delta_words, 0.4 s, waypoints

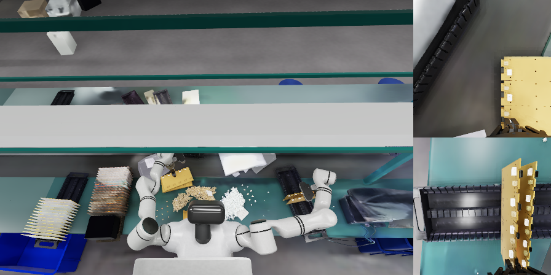R 614 1203 382, 27 96 5, -19 1 98, 6. L -264 1313 577, 1 100 5, 38 5 -92, 6. Camera 1346, -2 83 55, 100 3 0

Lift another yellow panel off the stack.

R down 1 near 1 tipaway 0 close 6 L away 1 tipaway 0 close 6
